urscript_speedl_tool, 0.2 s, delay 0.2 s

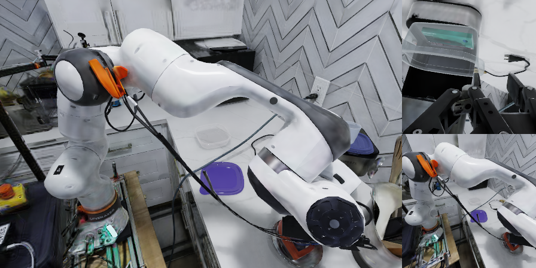R 289 456 393, 35 61 71, -93 16 32, 38. Camera 602, -1 57 82, 100 2 0

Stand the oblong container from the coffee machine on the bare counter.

speedl(in_tool([0.000, 0.000, 0.000, 0.00, 0.00, 0.00]), a=5)
rq_move(146)
